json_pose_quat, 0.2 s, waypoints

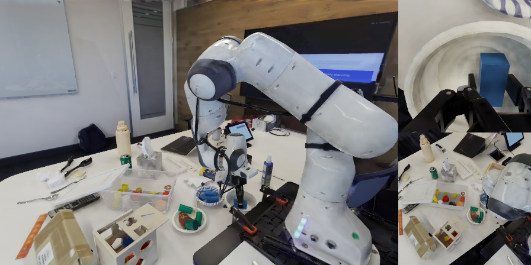R 324 -125 32, -11 -8 -99, 63 -78 -1, 42. Camera -98 560 650, 68 -65 -33, -68 -73 3
{"arm": {"position": [0.324, -0.125, 0.032], "rotation": [0.019, 0.941, 0.331, -0.067], "gripper": 0.042}}

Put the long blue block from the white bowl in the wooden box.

{"arm": {"position": [0.325, -0.124, 0.032], "rotation": [0.022, 0.941, 0.331, -0.068]}}
